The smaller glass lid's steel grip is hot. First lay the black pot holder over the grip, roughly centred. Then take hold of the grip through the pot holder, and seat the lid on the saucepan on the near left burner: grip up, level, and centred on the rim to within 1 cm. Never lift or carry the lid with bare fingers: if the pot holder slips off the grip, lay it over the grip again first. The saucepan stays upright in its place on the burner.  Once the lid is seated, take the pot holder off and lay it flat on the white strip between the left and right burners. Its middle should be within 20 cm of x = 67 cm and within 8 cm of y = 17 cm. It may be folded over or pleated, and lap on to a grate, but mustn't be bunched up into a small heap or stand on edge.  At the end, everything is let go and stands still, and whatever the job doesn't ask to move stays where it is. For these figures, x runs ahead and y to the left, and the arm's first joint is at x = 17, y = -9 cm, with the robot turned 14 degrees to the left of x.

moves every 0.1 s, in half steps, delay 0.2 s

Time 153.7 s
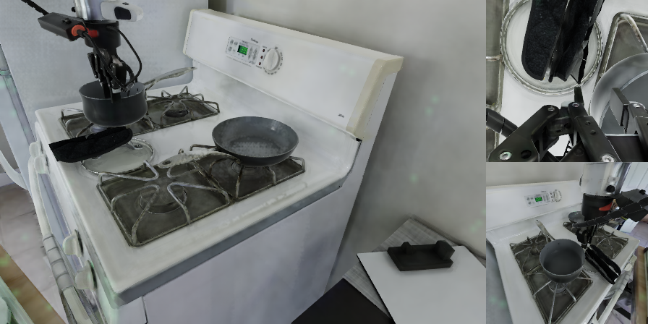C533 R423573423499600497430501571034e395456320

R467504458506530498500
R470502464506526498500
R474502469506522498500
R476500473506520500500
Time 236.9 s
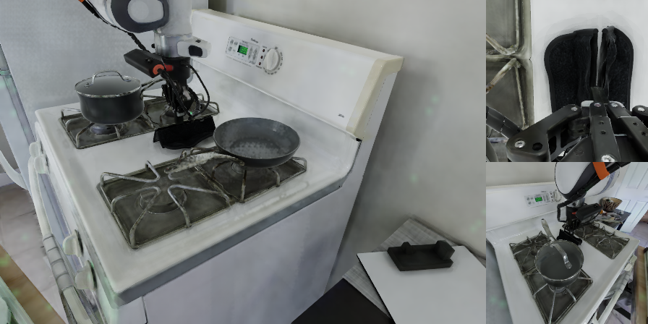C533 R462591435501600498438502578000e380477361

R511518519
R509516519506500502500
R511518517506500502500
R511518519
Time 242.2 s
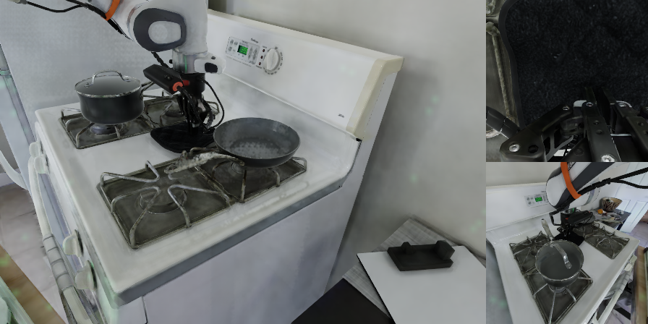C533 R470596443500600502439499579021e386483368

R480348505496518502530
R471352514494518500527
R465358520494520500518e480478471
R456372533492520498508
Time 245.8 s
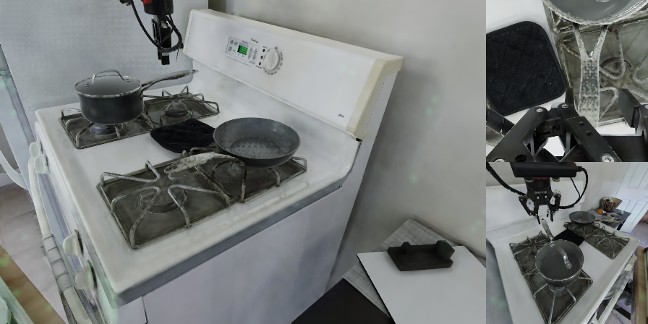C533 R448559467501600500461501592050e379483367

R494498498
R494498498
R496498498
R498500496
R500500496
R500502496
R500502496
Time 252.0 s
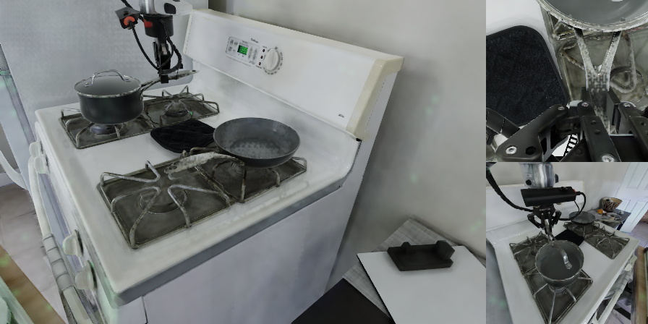C533 R447573466500600500461501592020e377486369

R504498508500484500490
R507498510500484500490
R507498510500484500490
R509500512500484500490
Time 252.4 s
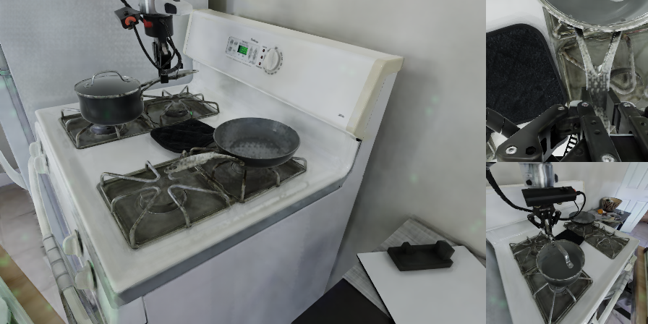C533 R447573466500600500457501590020e377486369

R509498513500484500490
R511500513500484500490
R513498513500484500490
R513498513500484500490
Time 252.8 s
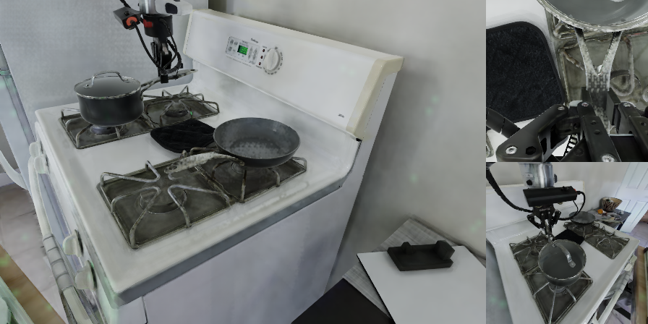C533 R446573466500600500454500589020e377486369

R513498513500486500490
R513498513500486500490
R513498511500488500490
R515498511500490500490
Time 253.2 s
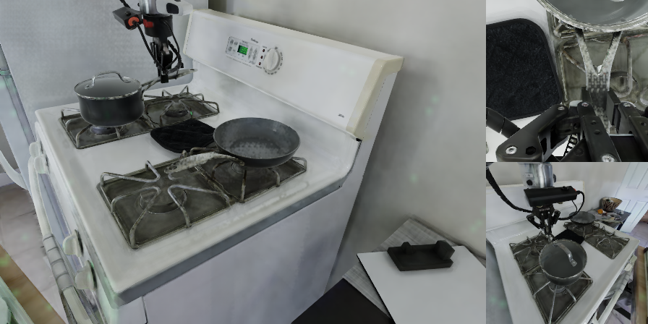C533 R446573466500600500451500587020e378486369

R513498509500494500490
R510498505
R506500504
hold
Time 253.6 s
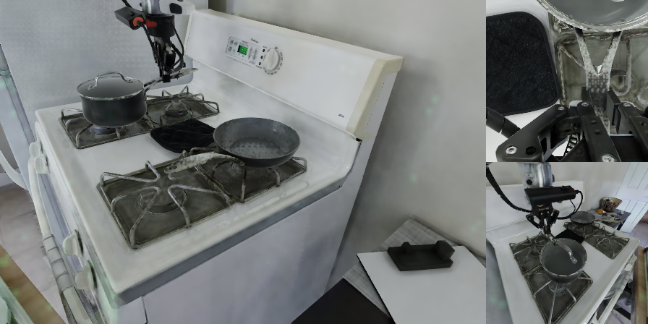C533 R448573468499600500447500585020e380486370

hold
hold
hold
hold
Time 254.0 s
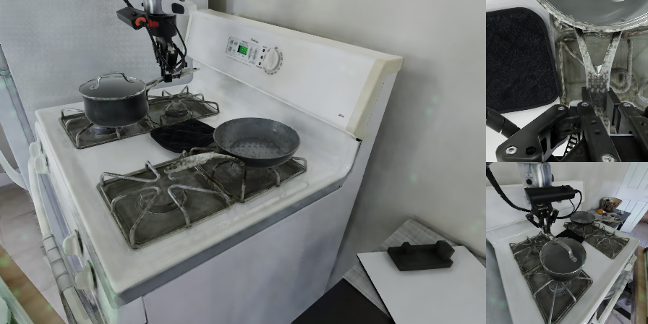C533 R448572468499600500447500585020e380487370

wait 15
R498500498500500498514
R498500498500500498509
R500500498500500498527
R502502498498500500519
R506506496498500500516
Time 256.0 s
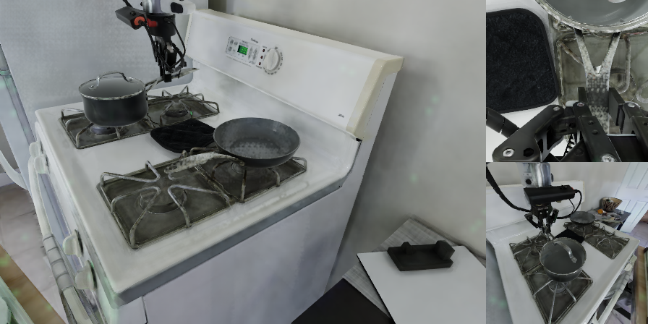C533 R447572468500600500447500585031e380487370

R508506494498500500506
R508506494
R506506496
R504504498
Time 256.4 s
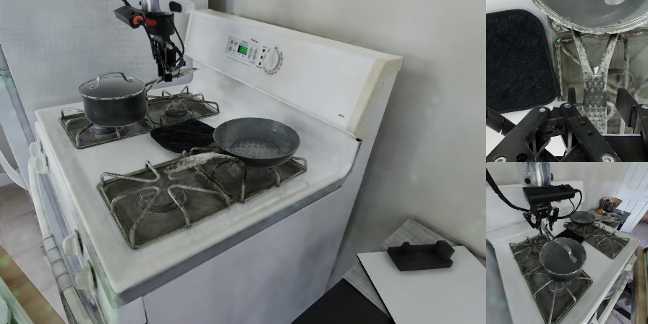C533 R447572468500600500447500585047e380486370

R502504500
hold
hold
hold
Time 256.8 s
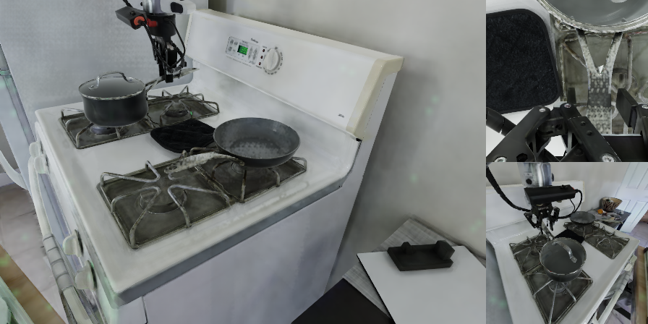C533 R448572468500600500447500585047e380486370

R500488502500498500514
R500472502500498500514
R500442500500498500512
R498414498
R499388478502496502509
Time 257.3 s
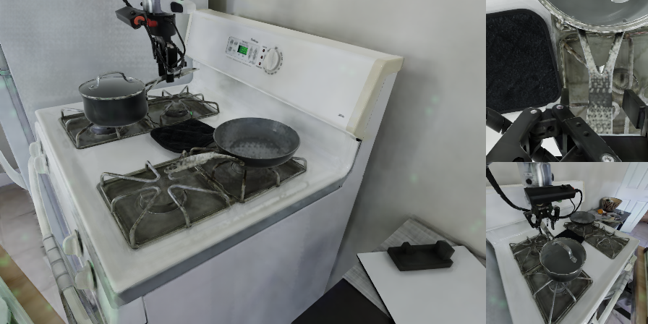C533 R448571467501600499447501585061e380486369

R495372458502494504509
R492372440502490504508
R490380430502488506500
R488400429502486506500
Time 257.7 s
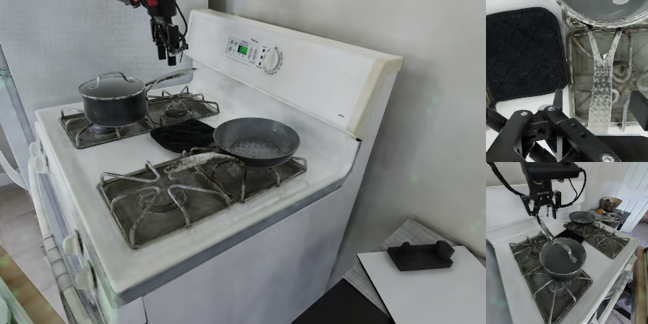C533 R451555464503600498445503584070e381481365

R488418431502486508500
R485452449502488508500
R486480467502492508500e496476466
R487500481502494506500e495488482
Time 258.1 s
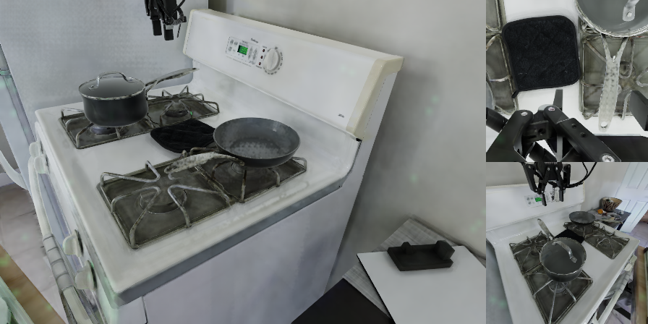C533 R451540455503600499442503581070e381474358

R491508487500494504500
R491508490500494504500
R494506492502494504500
R496504494
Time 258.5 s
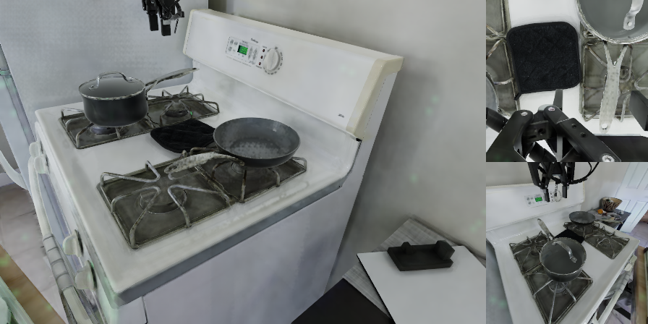C533 R450539453501600499440502580070e380472355

R496500498
R496500502
R496500506
R498500506
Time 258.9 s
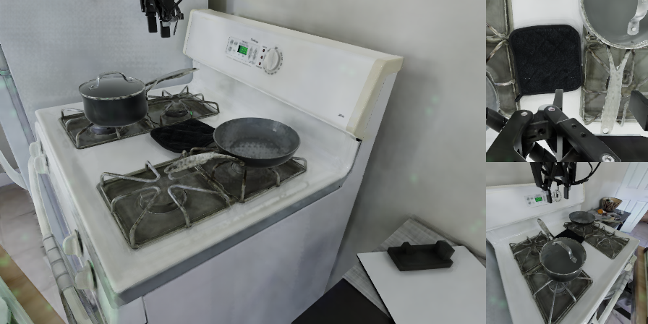C533 R450540452501600498439502579070e380472354

R500500506
R500500506
R500500504
hold
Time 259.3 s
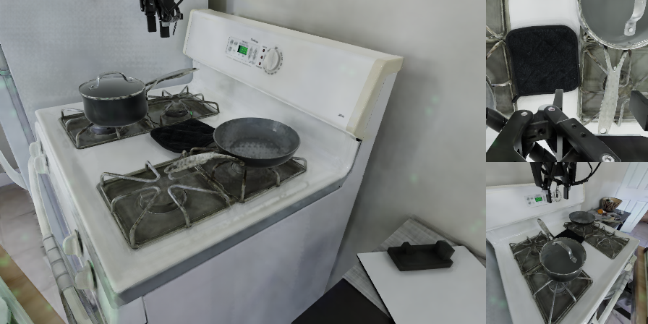C533 R449540452500600500439500579070e380472354

hold
hold
hold
hold
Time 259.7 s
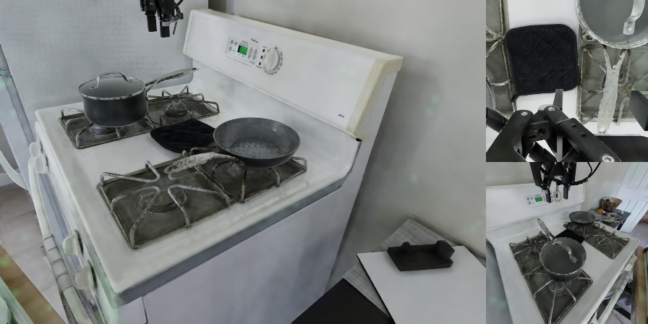C533 R449540453500600500439500579070e380471354

hold
hold
hold
hold
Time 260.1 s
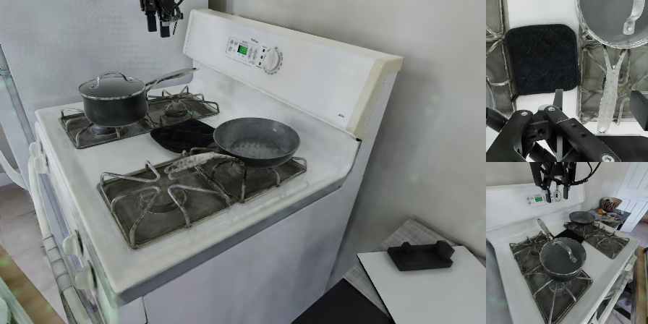C533 R449540453500600500439500579070e380471354

hold
hold
hold
hold
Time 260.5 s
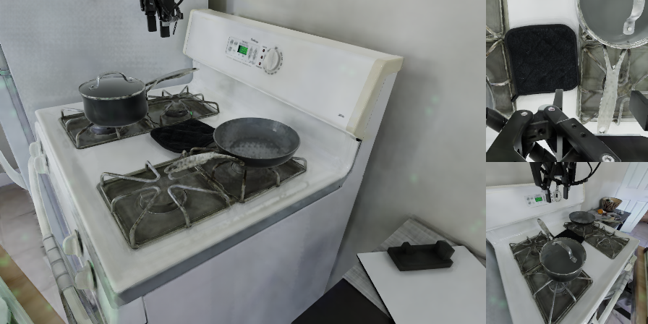C533 R449540453500600500439500579070e380471354

done
